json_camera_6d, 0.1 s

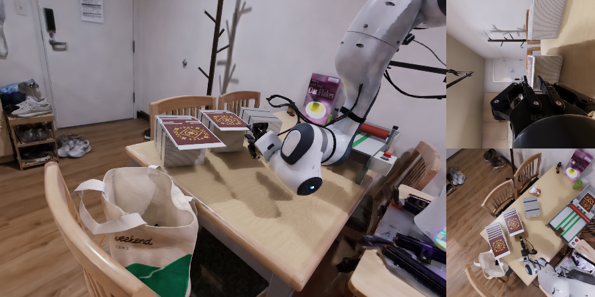R 97 -62 864, -35 -46 82, -16 89 43, 31. Camera 439, 15 -89 -42
{"arm": {"position": [0.097, -0.062, 0.864], "rotation": [0.923, -0.021, 0.385, -0.160, 0.887, 0.433], "gripper": 0.031}}

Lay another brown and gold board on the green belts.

{"arm": {"position": [0.082, -0.058, 0.872], "rotation": [0.917, -0.036, 0.396, -0.149, 0.893, 0.425], "gripper": 0.030}}
